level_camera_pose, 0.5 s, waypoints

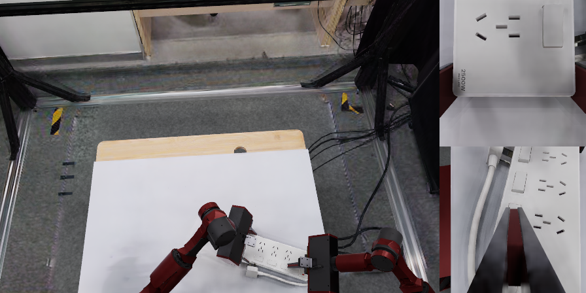R 214 1148 179, -64 77 8, 12 0 99, 0. L 82 1179 245, 41 90 -12, -31 1 -95, 85. Camera 1203, -1 89 46, 100 1 0
R554787295436577508512500599000 L521795311541590488469501405085

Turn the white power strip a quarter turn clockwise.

R564788293437577506511501599000 L521795311541590488470501405079
